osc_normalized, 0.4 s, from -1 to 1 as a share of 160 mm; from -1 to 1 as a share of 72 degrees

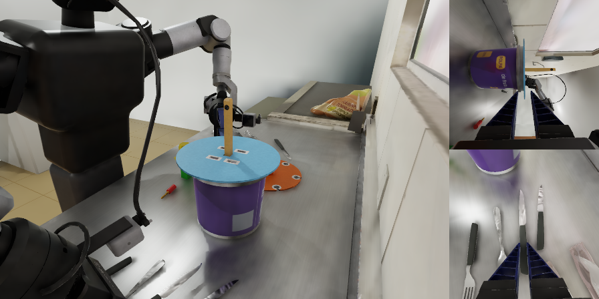R 422 -306 31, 17 55 -82, 96 -29 0, 16. L 351 124 169, 53 -85 0, 0 0 100, 29. Camera 666 -477 424, -42 81 -41, 89 46 0

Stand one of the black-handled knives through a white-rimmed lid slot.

[-0.006, 0.003, 0.154, 0.000, -0.003, 0.000, 1.00, 0.000, 0.000, 0.000, 0.000, 0.000, 0.000, 0.42]
